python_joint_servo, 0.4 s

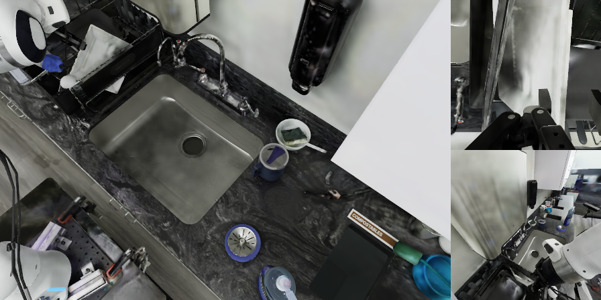R joints 16 5 21 -127 -19 162 38, 527 395 391, 45 24 -86, -26 96 13, 39. Camera 266 -452 1102, 35 31 -88, 66 -75 0
arm.servo_j([0.277, 0.095, 0.362, -2.222, -0.336, 2.833, 0.665])
arm.gripper.move(0.039)

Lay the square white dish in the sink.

arm.servo_j([0.316, 0.238, 0.306, -2.133, -0.478, 2.874, 0.768])
arm.gripper.move(0.040)
